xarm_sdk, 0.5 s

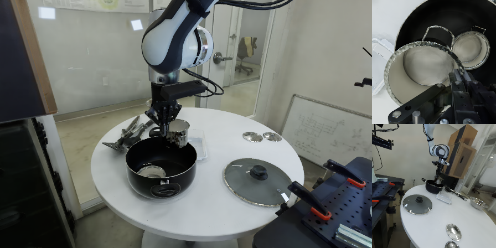R 551 285 195, 0 2 -100, -11 99 2, 4. Camera 42 555 515, 73 -51 -45, -56 -83 3
arm.set_servo_cartesian([550.5, 285.5, 194.7, 178.9, -0.1, -173.6])
arm.set_gripper_position(38)

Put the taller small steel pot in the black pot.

arm.set_servo_cartesian([553.6, 284.4, 192.3, 180.3, -0.3, -174.0])
arm.set_gripper_position(3)
